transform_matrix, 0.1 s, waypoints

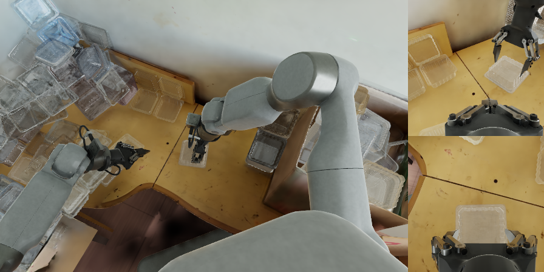R 514 -127 47, 12 23 -97, 88 -48 -1, 88. L 541 31 118, 17 -72 -67, -97 -23 0, 0. Camera 99 -9 1080, 40 -15 -90, -35 -94 0
right matrix: 0.469 0.875 0.121 0.514 0.845 -0.484 0.228 -0.127 0.258 -0.005 -0.966 0.047; gripper: 0.088
left matrix: 0.154 -0.973 0.170 0.541 -0.653 -0.229 -0.722 0.031 0.742 0.001 -0.671 0.118; gripper: 0.000

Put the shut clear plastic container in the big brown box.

right matrix: 0.459 0.881 0.118 0.515 0.852 -0.474 0.221 -0.126 0.251 -0.001 -0.968 0.046; gripper: 0.089
left matrix: 0.157 -0.971 0.182 0.541 -0.647 -0.240 -0.724 0.031 0.746 -0.004 -0.665 0.118
